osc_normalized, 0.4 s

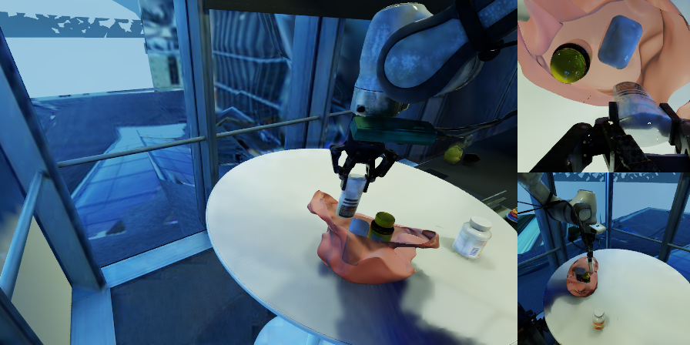R 580 81 167, 2 0 -100, 61 80 1, 44. Camera 273 532 458, 75 -47 -47, -52 -86 3

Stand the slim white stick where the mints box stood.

[-0.076, -0.471, 0.140, -0.007, -0.002, -0.001, 0.92]
